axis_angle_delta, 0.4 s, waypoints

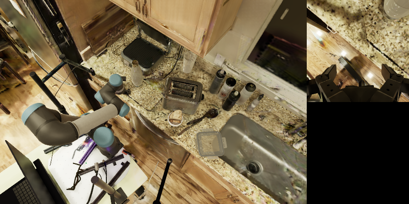R 305 168 118, 13 17 -98, 65 -76 -5, 85. Camera -110 -497 1435, 35 30 -89, 65 -76 0

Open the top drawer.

position: -3.9 4.0 -4.2; rotation: 0.03 -0.20 0.98 20.1
